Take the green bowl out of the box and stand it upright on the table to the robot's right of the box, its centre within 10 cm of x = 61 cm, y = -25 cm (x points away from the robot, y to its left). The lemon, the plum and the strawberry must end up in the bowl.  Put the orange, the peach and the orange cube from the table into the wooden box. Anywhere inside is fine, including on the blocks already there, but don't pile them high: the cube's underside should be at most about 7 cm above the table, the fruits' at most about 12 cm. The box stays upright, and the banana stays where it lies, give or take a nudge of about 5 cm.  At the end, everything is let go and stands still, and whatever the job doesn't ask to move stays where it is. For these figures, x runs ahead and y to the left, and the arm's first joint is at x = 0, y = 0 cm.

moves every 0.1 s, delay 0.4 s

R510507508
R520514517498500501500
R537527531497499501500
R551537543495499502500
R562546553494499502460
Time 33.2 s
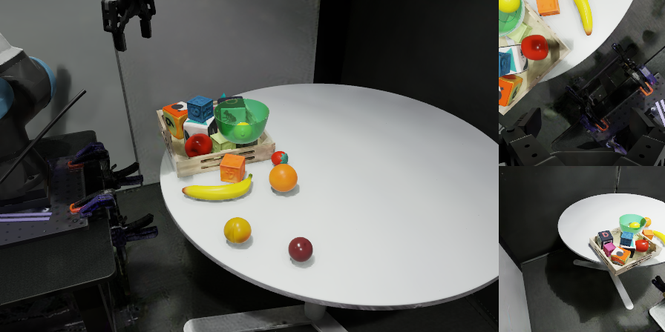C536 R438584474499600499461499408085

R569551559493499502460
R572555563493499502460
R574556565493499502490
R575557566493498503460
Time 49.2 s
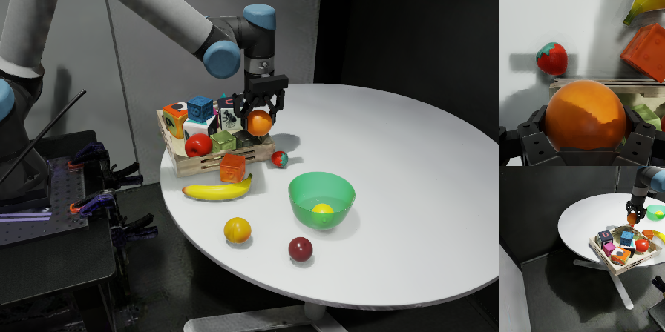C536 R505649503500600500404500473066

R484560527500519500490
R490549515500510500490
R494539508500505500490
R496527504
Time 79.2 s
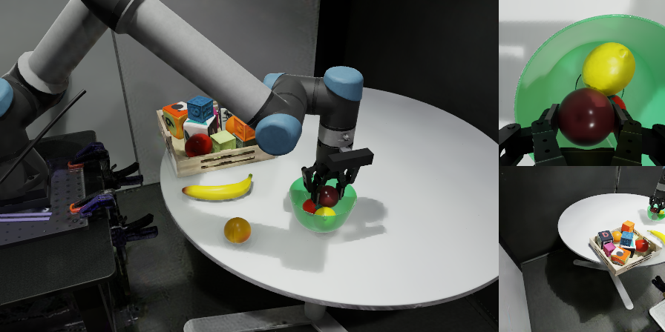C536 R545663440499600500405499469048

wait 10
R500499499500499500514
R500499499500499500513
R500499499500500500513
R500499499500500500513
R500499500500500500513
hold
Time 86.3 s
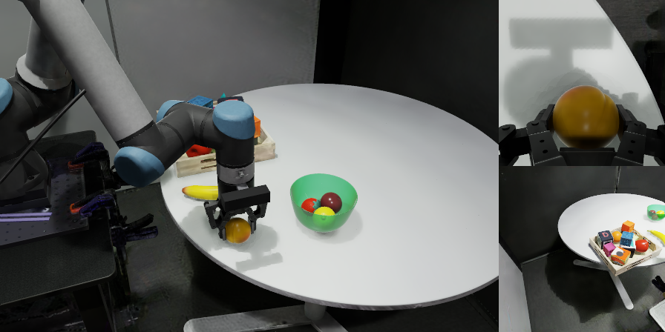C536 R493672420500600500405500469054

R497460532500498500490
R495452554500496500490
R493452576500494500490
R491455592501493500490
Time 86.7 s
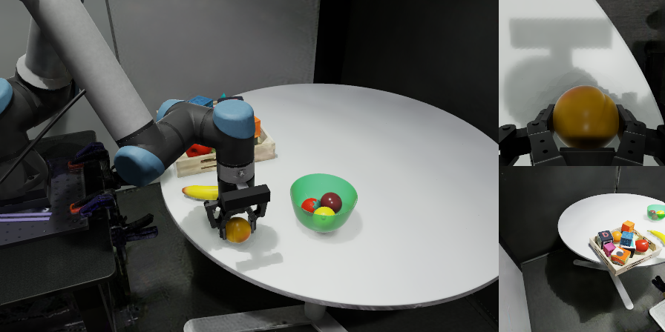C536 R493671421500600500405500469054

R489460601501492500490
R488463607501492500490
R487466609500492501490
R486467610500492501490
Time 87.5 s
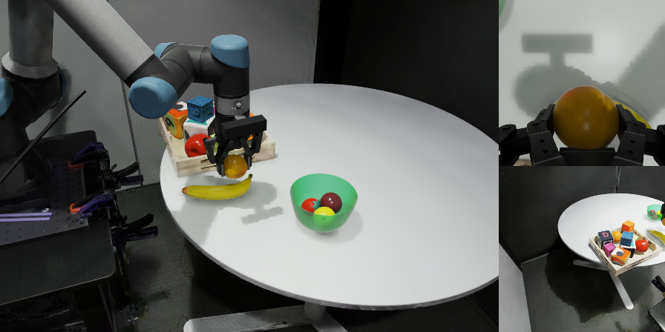C536 R490650456501600500408501460054

R488479612500492500490
R488488612500492500490
R489516597500493500490
R490541581500494500490
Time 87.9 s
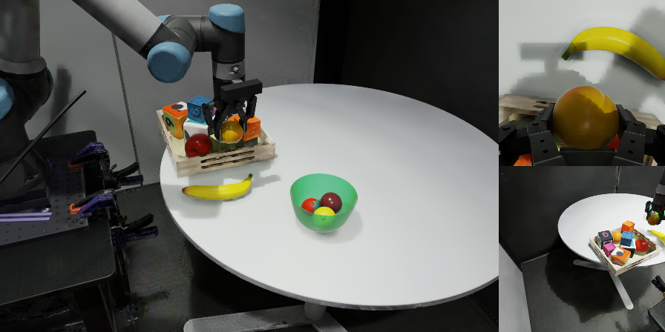C536 R488643482500600500411500454054

R493552556500496500490
R495554535
R497546520
R498538510
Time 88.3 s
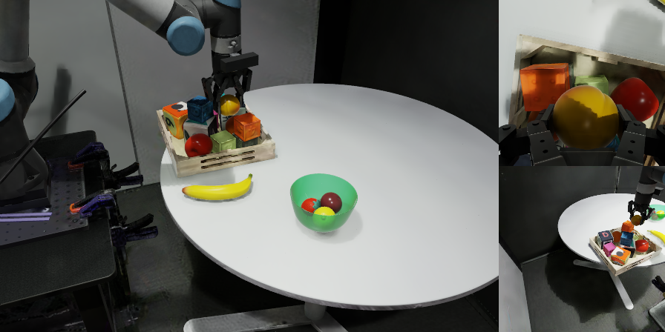C536 R486640508500600501415501448054

R498527505
R498518502
R497512501
R497508501
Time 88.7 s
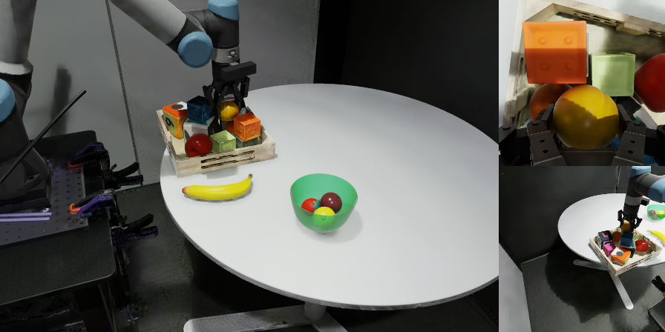C536 R485651519501600501416501446054

R497505501
R498503501
hold
hold
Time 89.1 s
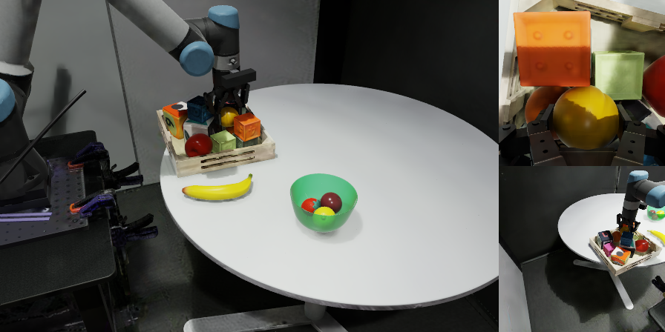C536 R485655519501600501416501446054

hold
hold
hold
hold
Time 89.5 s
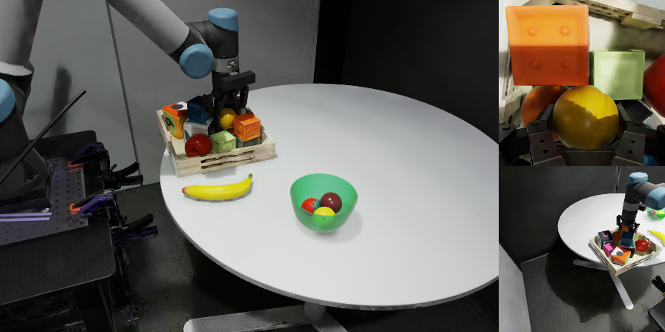C536 R484657520500600501416501446054

hold
hold
R501498500
R501498500
R501499500
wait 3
R501499500500500500515
R501499500500500500515
R501499500500500500515
R500500500500500500515
R500500500500500500515
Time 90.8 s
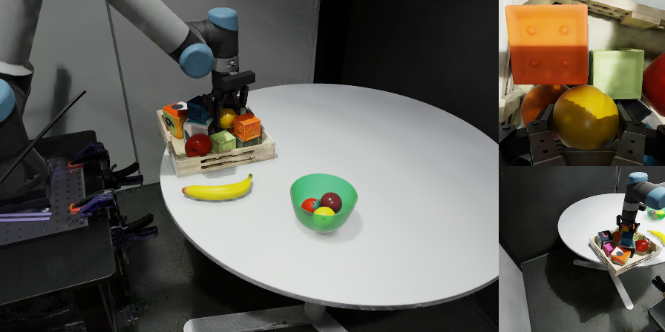C536 R484657520500600501416500446054

hold
R500489499
R500478499
R500458499
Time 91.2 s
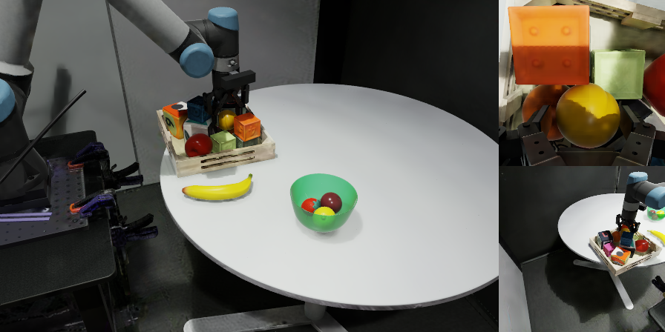C536 R484656520500600501416501446067

R500441499
R499430499
R499424499
R499432499500500501516
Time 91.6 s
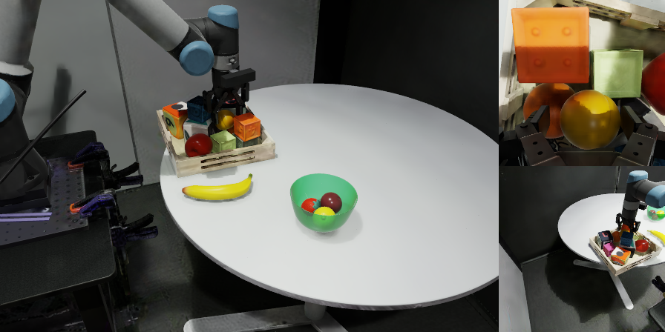C536 R484654520500600501416501446069

R499441499500500501516
R499460499500500500516
R500475499500500500516
R500486499500500500509
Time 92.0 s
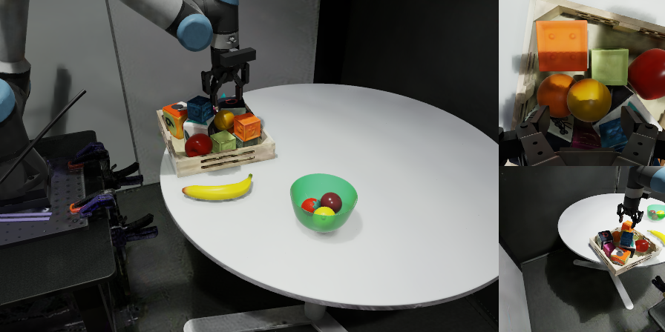C536 R484639520500600501416501446069

R500494499
R500497500
hold
hold
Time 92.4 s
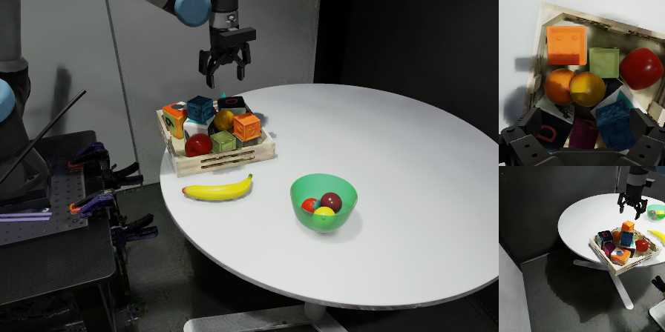C536 R484628519500600501416500446085

hold
hold
hold
hold
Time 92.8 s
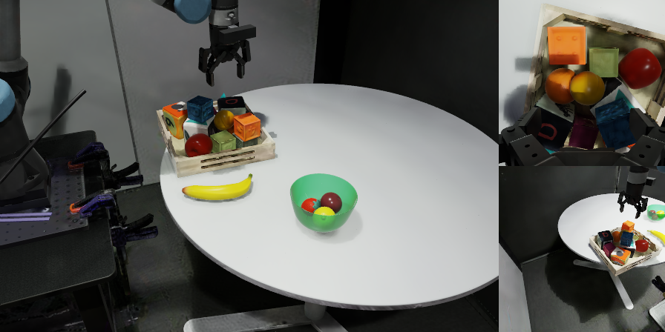C536 R484626519500600501416500446085

hold
hold
hold
hold
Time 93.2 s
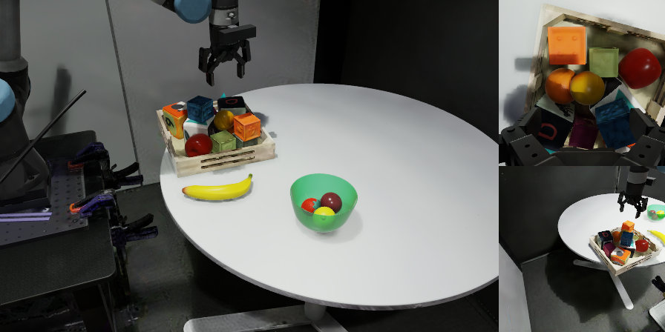C536 R484626519500600501416500446085

hold
hold
hold
hold
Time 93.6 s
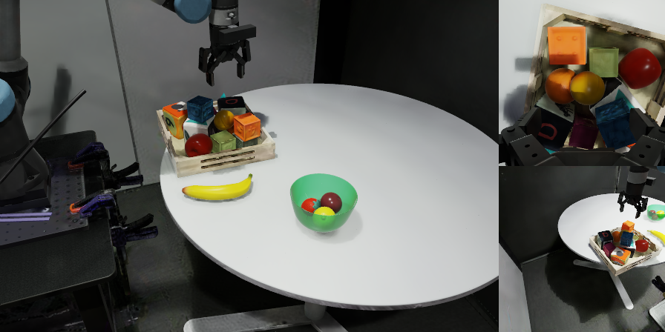C536 R484626519500600501416500446085

hold
hold
hold
hold
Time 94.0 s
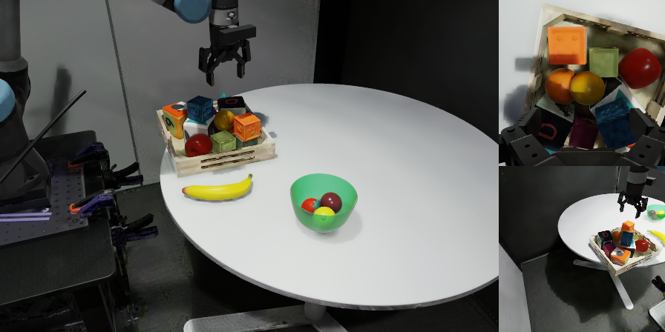C536 R484626519500600501416500446085

done
